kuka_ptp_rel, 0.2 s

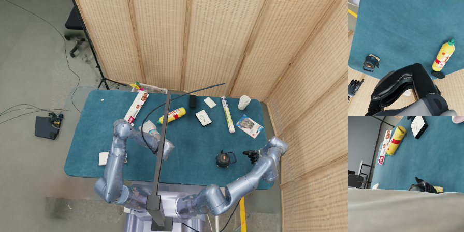R joints 35 -57 27 -40 135 63 -121, 355 -461 156, 43 82 -38, 18 -49 -86, 30, tips -21 99 107, -40 126 130, -35 80 77, -48 80 63, -63 76 56. L joints -119 -67 -26 -105 -83 96 27, 375 93 294, 22 -49 -85, 79 59 -14, 32, tips 13 97 108, 33 126 132, 34 76 83, 44 79 65, 61 78 58. Camera -150 -47 1398, 51 3 -86, 10 -100 2

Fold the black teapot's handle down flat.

R: PTP_REL {A1 0.17, A2 0.78, A3 0.81, A4 1.26, A5 -0.07, A6 2.05, A7 -0.77}
R: GRIP(38.0)
L: GRIP(38.0)
